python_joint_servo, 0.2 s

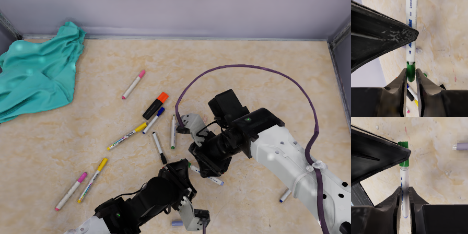R joints 26 106 78 -55 -32 -29, 267 -87 82, -16 54 -83, 80 -42 -43, 12. L joints -55 96 41 23 -1 73, 278 -37 79, 49 -69 -53, -53 25 -81, 11. Camera 163 -17 747, 36 1 -93, 1 -100 -1
right.servo_j([0.461, 1.850, 1.359, -0.959, -0.563, -0.509])
right.gripper.move(0.012)
left.servo_j([-0.965, 1.671, 0.712, 0.404, -0.014, 1.281])
left.gripper.move(0.011)

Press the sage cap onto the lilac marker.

right.servo_j([0.468, 1.852, 1.363, -0.947, -0.583, -0.511])
right.gripper.move(0.000)
left.servo_j([-0.970, 1.676, 0.713, 0.424, 0.032, 1.284])
left.gripper.move(0.000)
